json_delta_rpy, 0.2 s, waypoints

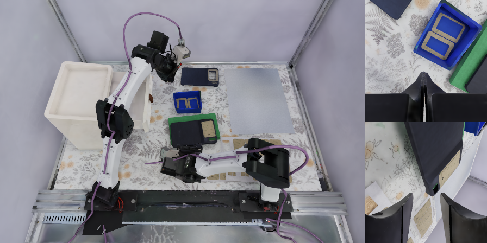R 201 -39 68, 80 -3 -60, 59 -8 80, 40. L 480 67 188, 36 -49 -79, -82 -58 -2, 0. Camera -182 7 951, 51 2 -86, 1 -100 -1

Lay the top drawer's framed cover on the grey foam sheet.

{"right": {"position": {"x": 2.5, "y": 6.3, "z": -8.9}, "rotation": {"roll": -1.5, "pitch": -6.5, "yaw": 5.1}, "grip": 0.45}, "left": {"position": {"x": 0.0, "y": 0.0, "z": -0.1}}}
